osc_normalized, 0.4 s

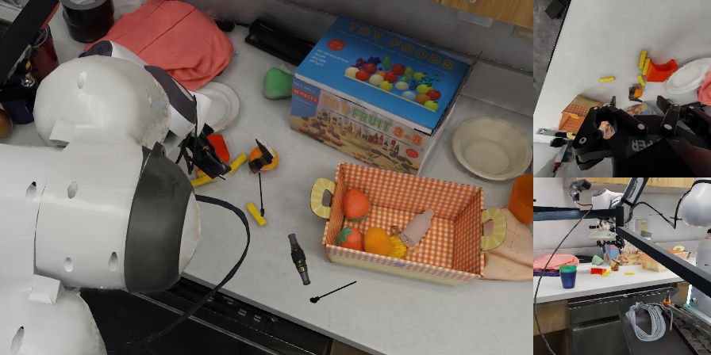R 514 290 124, 42 -21 -88, 45 89 0, 88. Camera 66 -216 1060, 42 36 -84, 66 -76 0

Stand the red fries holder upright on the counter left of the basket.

[0.009, 0.012, -0.006, -0.006, -0.006, 0.004, -1.00]
